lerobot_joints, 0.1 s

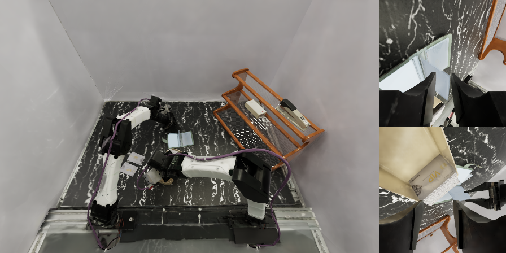R joints 68 108 74 -29 21 -68, 246 59 95, 50 27 -82, 60 58 55, 47. L joints -16 139 110 -35 44 -35, 460 35 61, 12 -75 -65, 10 -64 76, 22. Camera -110 -20 812, 62 -2 -79, -1 -100 1
{"right_j1.pos": 68.2, "right_j2.pos": 107.6, "right_j3.pos": 74.3, "right_j4.pos": -28.9, "right_j5.pos": 21.4, "right_j6.pos": -68.3, "right_grip.pos": 51, "left_j1.pos": -16.1, "left_j2.pos": 139.0, "left_j3.pos": 109.7, "left_j4.pos": -35.3, "left_j5.pos": 44.0, "left_j6.pos": -34.6, "left_grip.pos": 24}

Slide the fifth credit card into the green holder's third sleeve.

{"right_j1.pos": 69.1, "right_j2.pos": 112.3, "right_j3.pos": 75.7, "right_j4.pos": -26.9, "right_j5.pos": 26.2, "right_j6.pos": -69.3, "right_grip.pos": 50, "left_j1.pos": -16.2, "left_j2.pos": 139.1, "left_j3.pos": 109.8, "left_j4.pos": -35.7, "left_j5.pos": 43.9, "left_j6.pos": -34.8, "left_grip.pos": 24}
